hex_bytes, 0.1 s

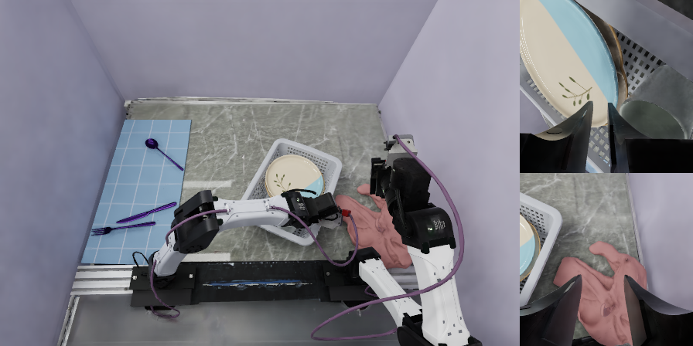R 352 653 377, 21 47 86, 96 -25 -10, 45. L 141 855 390, 26 79 56, -11 60 -80, 16. Camera 970, 2 86 50, 100 -2 0

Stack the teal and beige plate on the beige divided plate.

80080080080080080077B7F67DC7BA8068027F4D01
